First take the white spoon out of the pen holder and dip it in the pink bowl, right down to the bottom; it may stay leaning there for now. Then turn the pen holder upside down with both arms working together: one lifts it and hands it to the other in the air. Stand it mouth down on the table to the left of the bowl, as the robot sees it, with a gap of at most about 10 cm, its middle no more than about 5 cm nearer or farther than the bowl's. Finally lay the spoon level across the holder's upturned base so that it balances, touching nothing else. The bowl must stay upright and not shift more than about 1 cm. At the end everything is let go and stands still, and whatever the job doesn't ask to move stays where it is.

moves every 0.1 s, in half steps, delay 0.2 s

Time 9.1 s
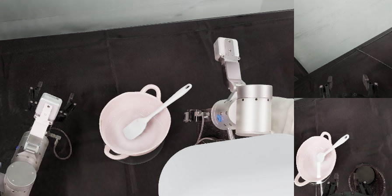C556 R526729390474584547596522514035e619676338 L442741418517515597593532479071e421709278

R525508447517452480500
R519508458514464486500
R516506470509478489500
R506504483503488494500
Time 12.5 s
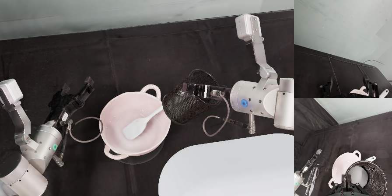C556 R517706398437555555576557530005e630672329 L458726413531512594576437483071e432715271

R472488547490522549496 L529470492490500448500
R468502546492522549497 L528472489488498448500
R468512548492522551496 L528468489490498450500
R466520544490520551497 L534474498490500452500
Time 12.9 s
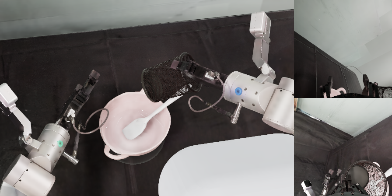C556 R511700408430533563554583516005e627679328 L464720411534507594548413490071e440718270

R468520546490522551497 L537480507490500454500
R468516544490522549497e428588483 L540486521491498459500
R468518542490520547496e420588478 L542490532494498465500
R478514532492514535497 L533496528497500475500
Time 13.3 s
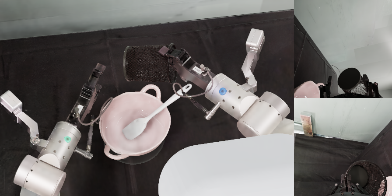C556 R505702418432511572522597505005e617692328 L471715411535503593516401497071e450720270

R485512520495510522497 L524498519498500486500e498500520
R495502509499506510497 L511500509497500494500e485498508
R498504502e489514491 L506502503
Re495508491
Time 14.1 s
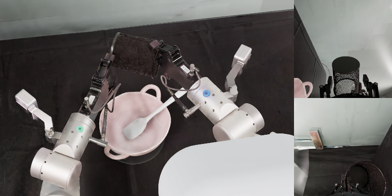C556 R501704423438500578500600500005e605704324 L477714416535500594500400500071e454720275

L498500520
L502498534
L507498541e487494541
Re491512489 L508496531e482494532
Re490514487 L506496517
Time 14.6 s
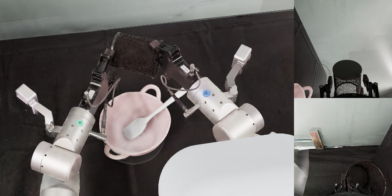C556 R500704423438500578500600500005e605704324 L477715420535501594500400501071e453720279

L505502511
L503504508
L503502506
L503498504
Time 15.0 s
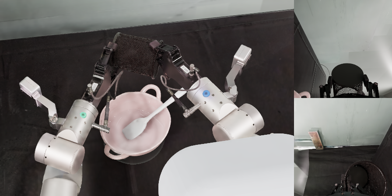C556 R500705423438500579500600500005e604705323 L478715424535501594500400501071e451719283

L501498504e487498504
Le486498502
L500500500502500502485
L500498500502500500485
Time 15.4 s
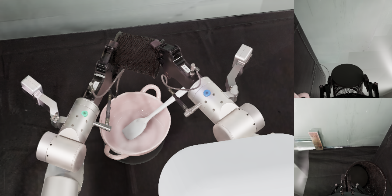C556 R501705424438500579500600500005e604705323 L478715425535500594500400500071e451719284

L500500500500500500486
hold
hold
hold
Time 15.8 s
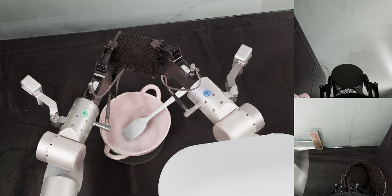C556 R501705424438500579500600500005e604706323 L478715425535500594500400500071e450719284

hold
R498498500500500500514
R500498500500500500506
hold
R504504502e497506494
R504502502e497506494
R504502502
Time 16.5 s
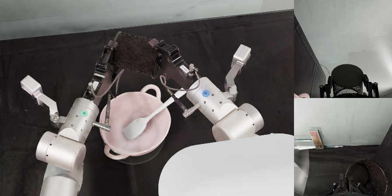C556 R500704423438500578500600500011e604706323 L478715425535500594500400500071e450719284

R504502502
hold
hold
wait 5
R500500500500500500526
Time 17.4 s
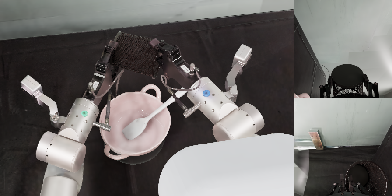C556 R501704423438500579500600500010e604706322 L478715425535500594500400500071e450719284

R500500500500500500526
R513500492500500500519
R528500485500500500505
R547500476504494497500 L498500500
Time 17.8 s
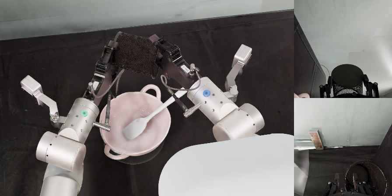C556 R501704423438500579500600500034e605706321 L478715425535500594500400500071e450719284

R560500471509490493500 L496500501
R555508481521482480500e559472479 L485500504
R538512489530472471500e547466496 L475498505502500502490e475494505
R532516500534468466500 L459498503504500513490e464492501
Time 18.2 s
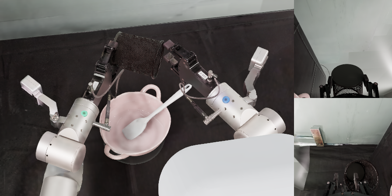C556 R509705418433499574505600506036e613703318 L478715425535500594500400500071e449719284

R530514506537464462500 L456498500507500521490
R526512505537464462500 L456498495510498530490
R527510507539464465500 L457498489512498536490
R526510505539462465500 L462496485513500538490
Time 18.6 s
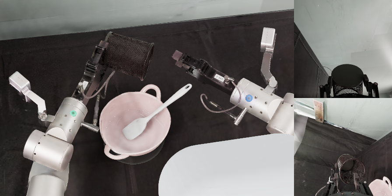C556 R515708416416501555523591534036e620695321 L471715425535501594511401497071e443718284

R525510509537464462500 L464498483513500538490
R523508507539464463500 L464498483513498538490
R523506507539462465500 L466498484511498538490
R521508507539462465500 L466498484511500538490
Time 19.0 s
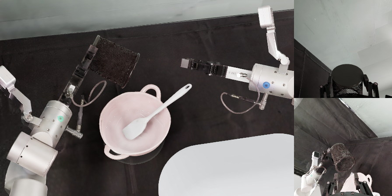C556 R519712416406513531531570564036e621687329 L463715423534502594538408488071e435715281

R515506506539464465500 L464496483513500538490
R508508503539462465500 L464498483513500538490
R500510500539460465500 L466498484511500538490
R494512501539462465500 L468504478511500538490
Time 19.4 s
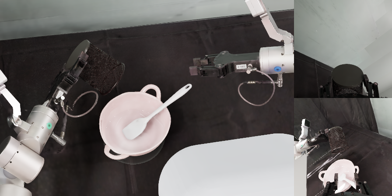C556 R524715416406533511525541588036e618679337 L456714420532503595561423481071e427712278

R492514499539462465500 L471510470513500538490
R490516497539460465500 L479526457511500538490
R490516497537460464500 L486536448511500538490
R490514497537460464500 L492544438510500535490
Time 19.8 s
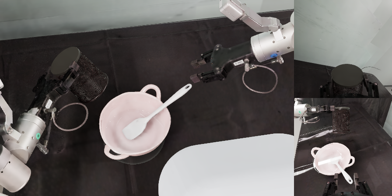C556 R524720415417556499505510599036e613672345 L449716415531503595580445475071e420708273

R490516497539460465500 L492546435510500535490
R491516495539460465500 L492546435511500538490
R491516493537460464500 L492548436509500537490
R491516495536460466500 L491546440508500533490
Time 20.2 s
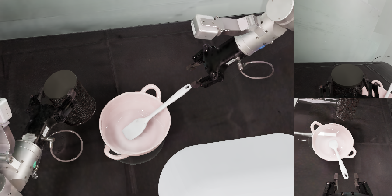C556 R523725415436577497477485596036e607665350 L447723403530502595592472472071e416705264

R489516495534462466500 L493540445508500531490
R491510493523472475500 L495530461505500521490
R491504495516482486500e489470509 L495520475502500512490
R498502498509492493500e498478504 L495508489501498506490
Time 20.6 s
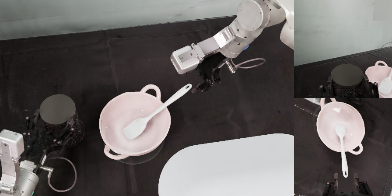C556 R522729415457590503448472581036e603660353 L446731393529502596596496471071e414701257

L497504496
hold
hold
hold
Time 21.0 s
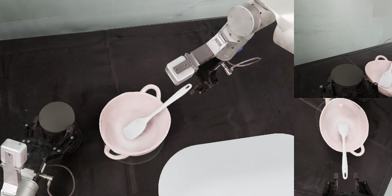C556 R521729414461592506443470576036e602657354 L445733390528503596596500472071e414700255

R496510500 L500504500
R492520501 L502510502
R482540500 L502524502
R476556499 L503528504
R476558497 L504528502
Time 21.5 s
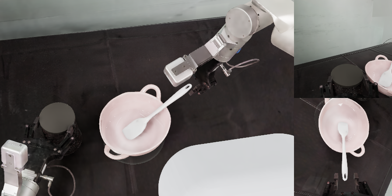C556 R520732415461592506443470576036e601658354 L445734390528503596596500472071e414701255

R480550498 L502520502
R488530499 L502512502
R492518497 L500508502
R496506500500498502464 L500506500500502500514
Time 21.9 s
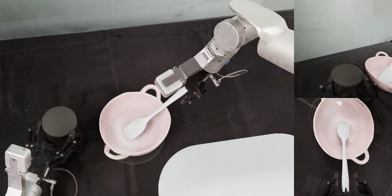C556 R516741415461592506442470576036e596662355 L446738391528503596596500472071e416703256

R498504498500498502464 L500506500
R502502500500500500476 L500506500
R500502500500500500486 L500504500
R500502500498500500486
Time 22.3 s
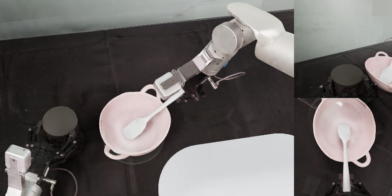C556 R515742415460592506442470576015e596663356 L446739391529502596596500471071e417703257

R500502500498500500486
R500492500500506504490 L500508500
R500484500499512506490 L500512500
R492468497498524516490 L500512500
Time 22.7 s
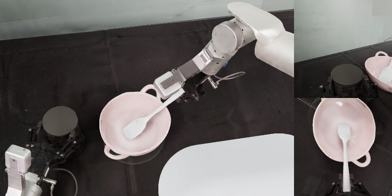C556 R515742415460591506443470576016e596663355 L446739391529502596596500471071e417703257

R483456494499532526490 L500510500
R477458487498540530490 L499508496
R470464482496544532490 L499504492
R463468477496542534490 L498500486
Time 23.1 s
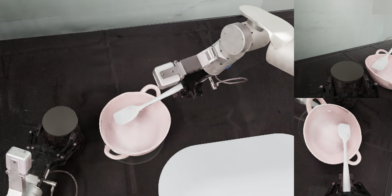C556 R513736415450586514463464586016e603664352 L445741391529503596596500471071e417704257

R463468477496542534490 L495496479
R446480467497536528490 L487482462
R427488459497530524490 L480474447
R398500443496520520490 L480464435
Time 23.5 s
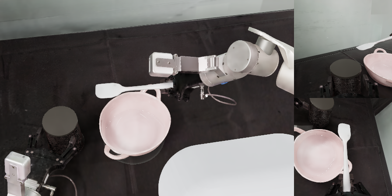C556 R506729412439573531501461592016e610671347 L445741387529503596596500471071e416702255

R385508435496514516490 L479456429
R378510430497510512490 L485464444
R377512432497510512490 L489476458
R389514440497506510490 L495488479
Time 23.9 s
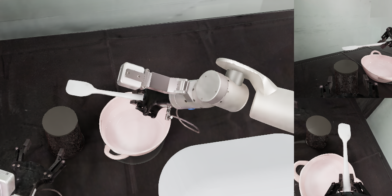C556 R488729403437566541520463591016e602682346 L441734376529502596596500471071e410692246

R402520445495502505490 L497496494
R434516466
R455510474
R481506492
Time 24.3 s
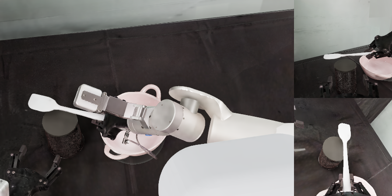C556 R468732392436564543526465590016e587692345 L440732372529503596596500471071e408687243

R491502495
hold
hold
hold
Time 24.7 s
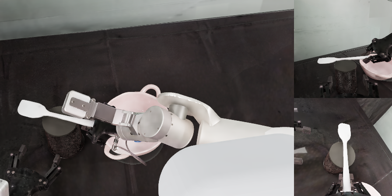C556 R464733390436564542526466590016e583693344 L440732372529503596596500471071e408687243

R502508500
R508514499
R512524500
R512528501
R508522499
R504514499
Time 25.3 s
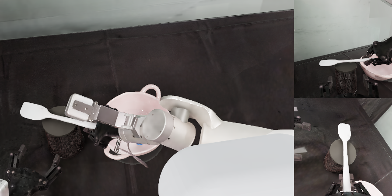C556 R465736390436564543526466590016e584694344 L440731372529503596596500471071e408687243

R500506500500500500524
R500506500500500500524
R502504500500500500520
R500500500500500500505
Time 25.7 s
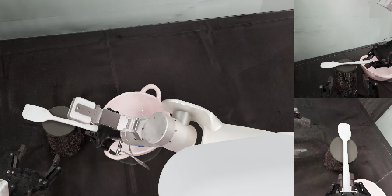C556 R466738390436564543526466590025e585695343 L440731372529503596596500471071e408687243

hold
hold
R502492496
R503482492
R508454483
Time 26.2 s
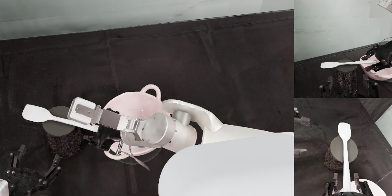C556 R466738390436564543526466590038e585695343 L440731372529503596596500471071e408687243

R513434477
R519414476
R527408475
R522426483
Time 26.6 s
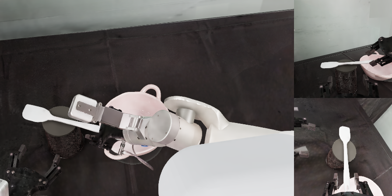C556 R468729386436564542526466590038e587694343 L440731372529503596596500471071e408687243

R515448490
R508476497e511482509
R502488500e509484509
hold
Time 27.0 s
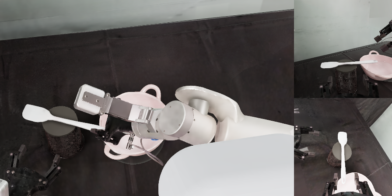C556 R472717383436564542526466590038e590692344 L440731372529503596596500471071e408687243

hold
hold
hold
hold
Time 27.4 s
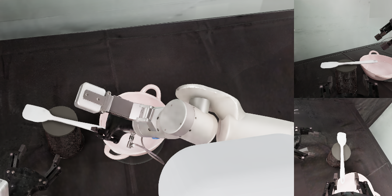C556 R472716383436564543526466590038e591690345 L440731372529503596596500471071e408687243

hold
hold
hold
hold
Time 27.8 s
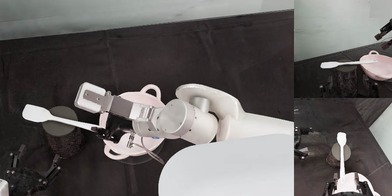C556 R472716383436564543526466590038e591690345 L440731372529503596596500471071e408687243

hold
hold
hold
hold
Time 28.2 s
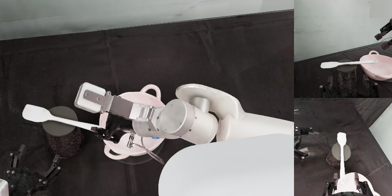C556 R472716383436564543526466590038e591690345 L440731372529503596596500471071e408687243

done
